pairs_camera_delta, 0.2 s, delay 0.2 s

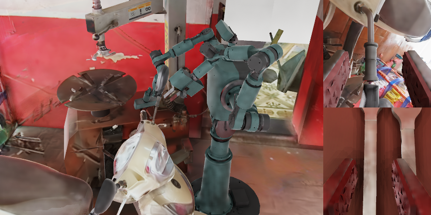R -132 11 2636, -18 43 89, 93 -21 29, 23. L 36 -46 1652, -71 59 37, -63 -32 -70, 36. Camera 1334, 0 -83 -56

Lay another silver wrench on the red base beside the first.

R: position x=+2 y=-9 z=-12 rotation rx=-0.1 ry=-0.3 rz=+0.3 grip=-2 | L: position x=+0 y=+0 z=+0 rotation rx=-0.1 ry=+0.1 rz=+0.0 grip=+1
